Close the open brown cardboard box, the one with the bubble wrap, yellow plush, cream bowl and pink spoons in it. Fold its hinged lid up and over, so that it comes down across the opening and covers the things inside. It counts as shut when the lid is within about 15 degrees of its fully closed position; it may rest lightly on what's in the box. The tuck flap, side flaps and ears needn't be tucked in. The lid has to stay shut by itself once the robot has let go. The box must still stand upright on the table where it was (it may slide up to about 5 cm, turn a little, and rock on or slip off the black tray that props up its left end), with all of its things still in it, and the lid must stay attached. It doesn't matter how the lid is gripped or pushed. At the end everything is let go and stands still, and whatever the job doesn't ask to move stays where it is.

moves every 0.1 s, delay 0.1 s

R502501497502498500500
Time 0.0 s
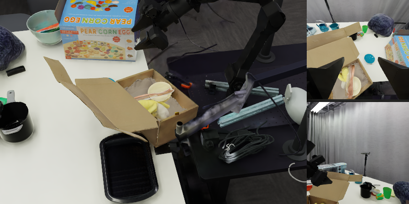C546 R486688498423563491488500599087

R504503494503497500500
R510507484508491501500
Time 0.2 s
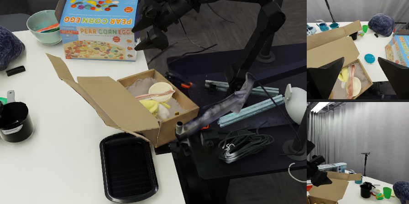C546 R486688498423563490487500599087

R514510475512486501500
R518513468516481502500
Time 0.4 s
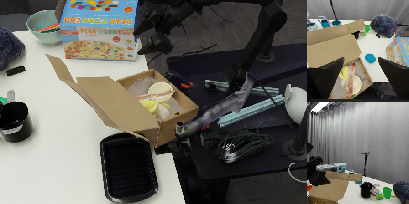C546 R489691492424564487476491597087

R520513466517480503500
R521515465518479504500
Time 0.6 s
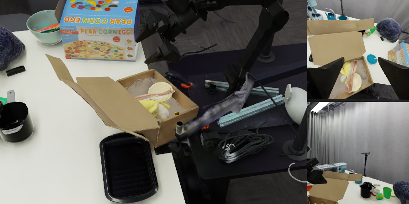C546 R492693487425564485466483593087

R520515465518478504500
R520516466517478505500
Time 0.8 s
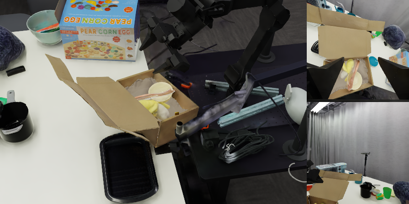C546 R497696480426564481453471583087

R520516467517479506500
R519517467517479507500
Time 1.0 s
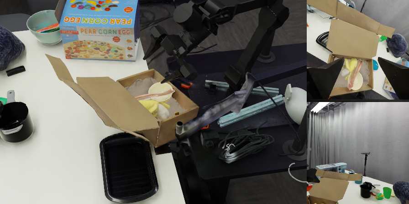C546 R501699473427564477442460571087

R519518467517479507500
R518521469517480507500
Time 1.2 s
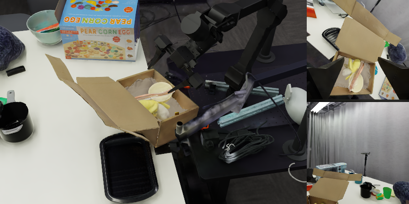C546 R506704465428564473433447552087

R518523469517480508500
R515525474516482509500
